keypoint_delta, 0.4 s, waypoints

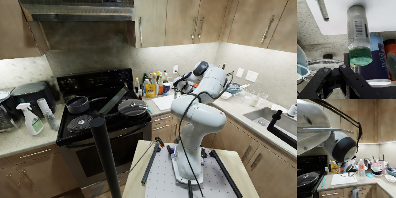R 325 679 1323, -22 72 66, -95 -2 -30, 57. Camera 811, 0 52 86, 100 0 0

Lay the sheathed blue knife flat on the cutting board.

R391479380463509488482506465
